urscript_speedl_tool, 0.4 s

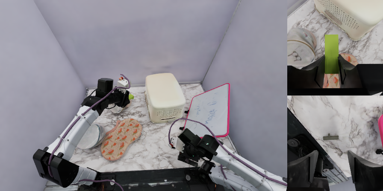R 251 750 176, -10 99 14, 35 -9 93, 68. L -119 557 444, 53 56 63, 77 -1 -64, 26. Camera 822, -2 76 65, 100 3 0

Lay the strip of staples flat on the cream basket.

speedl(in_tool([-0.014, -0.004, 0.046, 0.16, -0.21, 0.01]), a=5) # right
rq_move(69) # right
speedl(in_tool([0.046, 0.054, 0.076, 0.04, 0.01, -0.02]), a=5) # left
rq_move(255) # left
